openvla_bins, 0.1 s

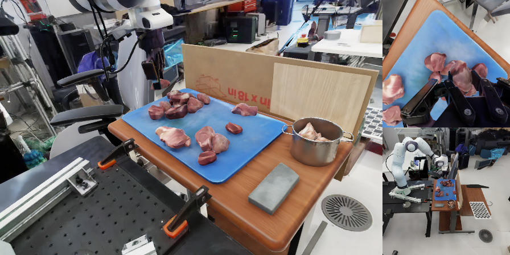R -102 -140 721, 10 82 56, 13 -57 81, 40. Camera 358, -11 -84 -54

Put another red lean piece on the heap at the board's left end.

125 132 134 128 128 128 3
